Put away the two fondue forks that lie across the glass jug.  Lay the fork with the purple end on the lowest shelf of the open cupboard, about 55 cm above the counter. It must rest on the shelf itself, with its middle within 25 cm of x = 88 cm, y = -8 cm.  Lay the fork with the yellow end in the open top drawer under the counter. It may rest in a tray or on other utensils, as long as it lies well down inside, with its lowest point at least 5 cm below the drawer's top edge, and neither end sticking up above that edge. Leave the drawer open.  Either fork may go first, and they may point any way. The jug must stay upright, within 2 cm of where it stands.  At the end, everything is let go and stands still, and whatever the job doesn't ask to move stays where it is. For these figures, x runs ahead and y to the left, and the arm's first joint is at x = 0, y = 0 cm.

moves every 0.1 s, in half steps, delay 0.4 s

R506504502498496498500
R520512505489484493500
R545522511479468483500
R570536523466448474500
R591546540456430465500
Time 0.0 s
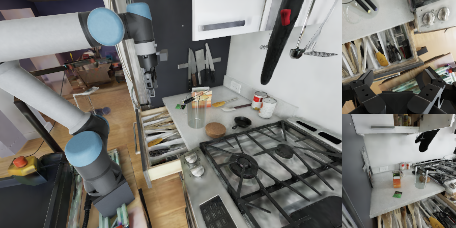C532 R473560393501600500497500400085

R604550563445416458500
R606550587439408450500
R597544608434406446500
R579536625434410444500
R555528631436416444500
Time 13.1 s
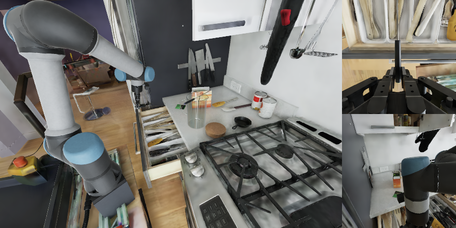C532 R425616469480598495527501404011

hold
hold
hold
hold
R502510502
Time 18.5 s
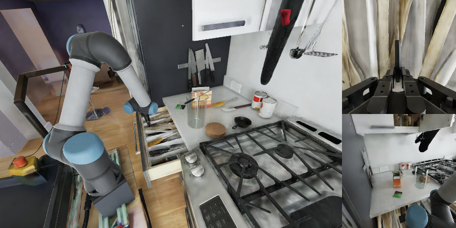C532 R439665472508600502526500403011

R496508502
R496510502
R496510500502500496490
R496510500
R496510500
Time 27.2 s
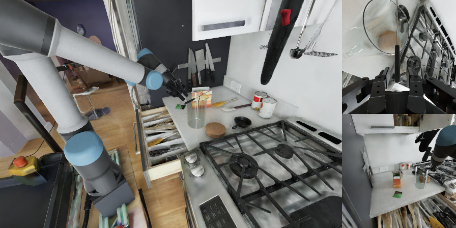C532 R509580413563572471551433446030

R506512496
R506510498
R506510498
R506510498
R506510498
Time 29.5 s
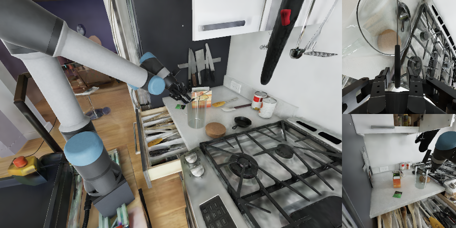C532 R512584411563572471551433446030

R498500500500502500470
R498498500500502500470
hold
R500498502500500500477
R500496502500500500490
R500496502500500500489
R500498502500500500489
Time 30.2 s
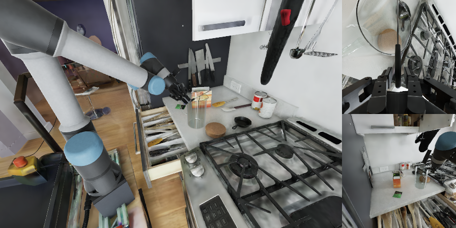C532 R511585411563572470551433446010

hold
hold
hold
hold
R500490500
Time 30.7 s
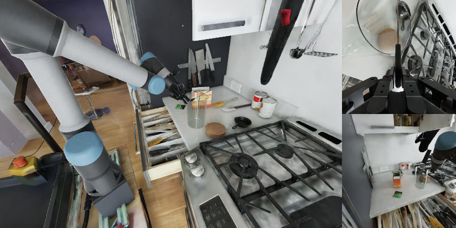C532 R511584411562572470551433446011

R500480500
R500458506506502500490
R501438510510506499490
R498432524524514496490
R496432536536522496490
R495436546546528495490
R496440552552532495490
R496444554554534496490
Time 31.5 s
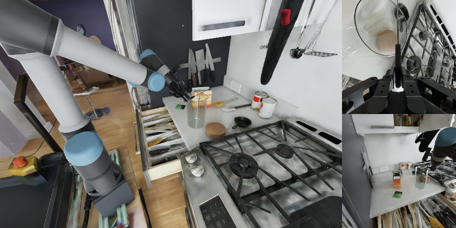C532 R512580412562573471551434444011

R494444557556534496490
R494446559556534496490
R494446559556534496490
R496444558556536494490
R496444558558536494490
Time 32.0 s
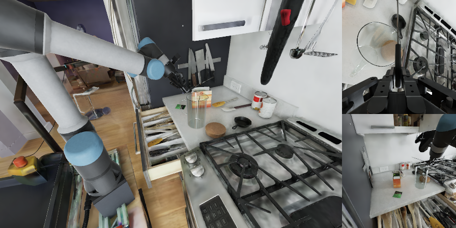C532 R511571418561577479540448424011

R500440558558536494490
R502436558558536494490
R508430558558534496490
R512426557558534496490
R518420555558534496490
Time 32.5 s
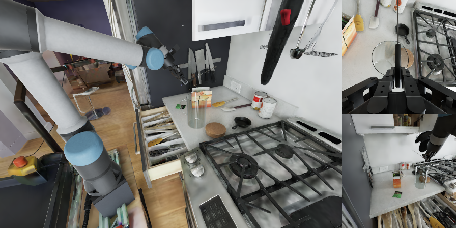C532 R511562428560579492521475406011

R522416555558534494490
R528410552558536494490
R533404550558536494490
R539400549556536494490
R545396549556536496490
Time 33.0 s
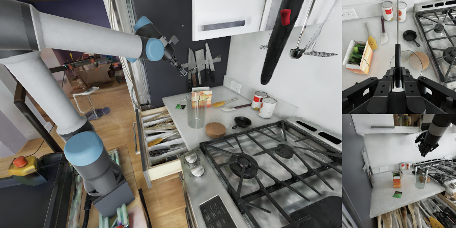C532 R512552435561579503504501400011

R551392549556536496490
R555388546558536496490
R557386546558536496490
R559384546558536494490
R561382546558536494490
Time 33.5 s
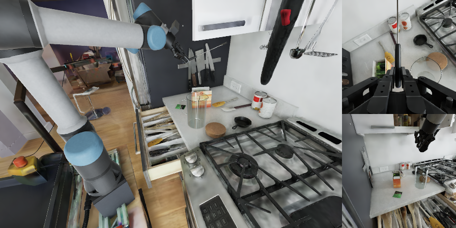C532 R517536444566574515485533407011

R561382546556536494490
R561382546556536494490
R561382546556534496490
R561382546556534496490
R561382546558534496490
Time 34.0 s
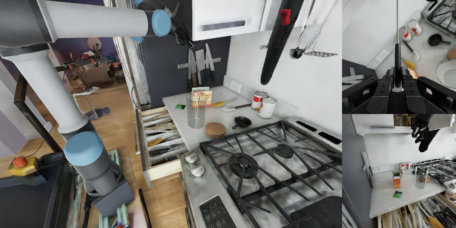C532 R525518451572566523470559425011

R561384544556534496490
R559386544556534494490
R553398541550532495490
R547408537546528495490
R534436528532520498490
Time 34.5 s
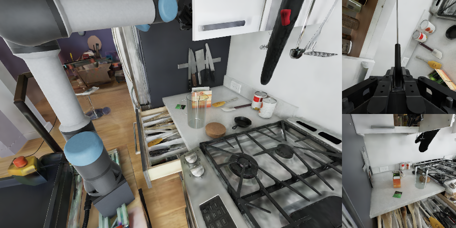C532 R534500458578556527461578451011

R523460518522514499490
R515480511512508499490
R508492505506504500490
R504498504
R504502502
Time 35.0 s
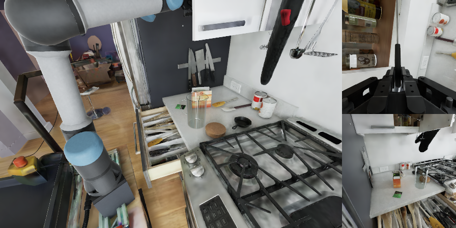C532 R540487463583549528457587475011

R502502502
hold
hold
hold
hold
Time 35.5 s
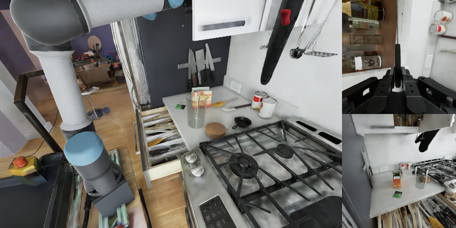C532 R542485464584547528457588480011

R522502507
R582508525498500500490
R657520542
R722536551496500502490
R693534541
R701546533
R668544521
R621534512
R580524505
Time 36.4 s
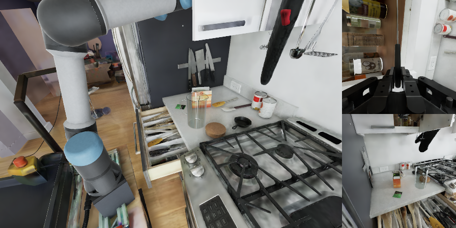C532 R560487470584548527457588479011

R544514499
R524508496
R512504497
R508502497
R502502498
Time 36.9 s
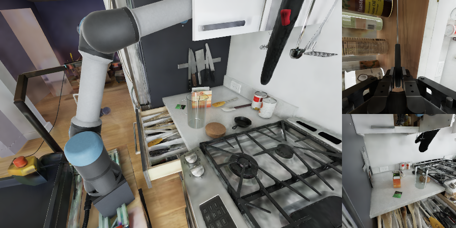C532 R579492473583548527457587478011

hold
hold
hold
hold
R496498500
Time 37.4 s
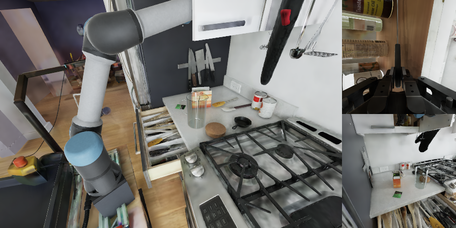C532 R582493472583548527456587478011

R496496500
R496494500
R498496500
R498496500
hold
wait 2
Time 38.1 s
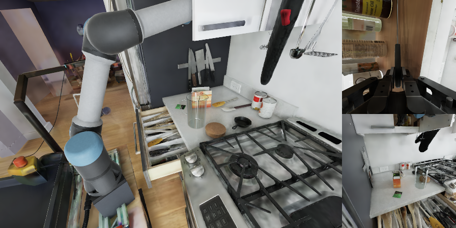C532 R581493472583549527456587478011

hold
R500500500500502500514
R500500500500502500510
R500498500500502500510
R500498500500500500510
R502498502500500500510
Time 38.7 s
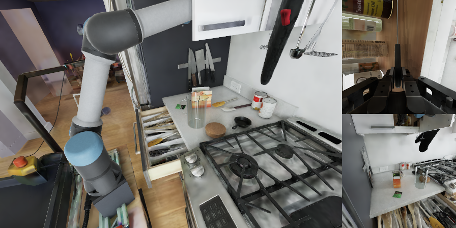C532 R581493472583548527456587478011

R502498502
hold
R502500502
R492496499
R484492497
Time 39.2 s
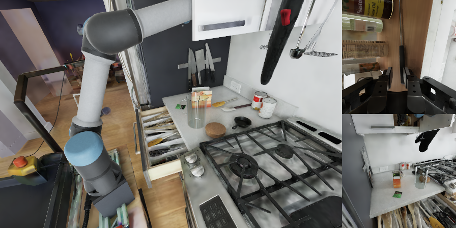C532 R581492472584548526456587479021

R463478490
R443466486
R418448479
R400436475
R390428471
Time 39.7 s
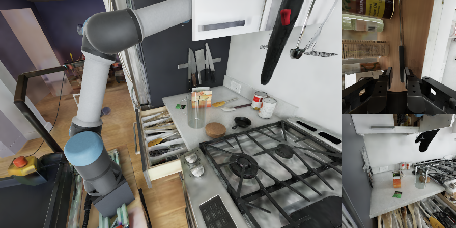C532 R580491472584548526456587479021

R384426470
R390430471
R400436473
R426454479
R451470485
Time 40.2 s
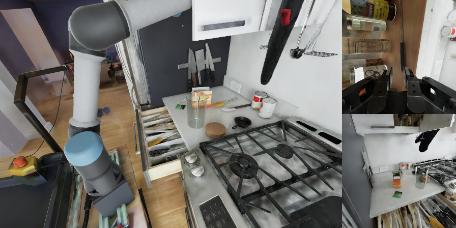C532 R567483469583548526456587479021

R471484490
R486492495
R492496497
R496498498
hold
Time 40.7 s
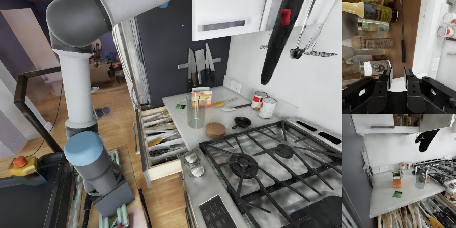C532 R556475466583548526456587479021

hold
hold
hold
hold
hold
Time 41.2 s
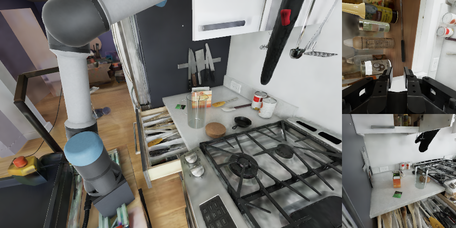C532 R554474466583548526456587479021

hold
hold
hold
hold
hold
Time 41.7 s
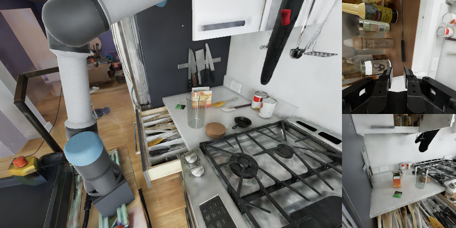C532 R554474466583548526456587479021

hold
hold
hold
hold
hold
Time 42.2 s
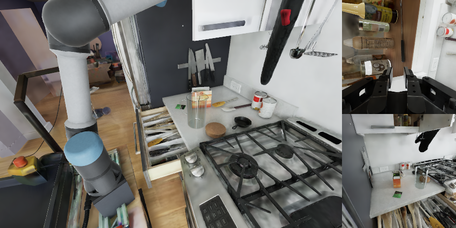C532 R554475466583548526456587479021

done
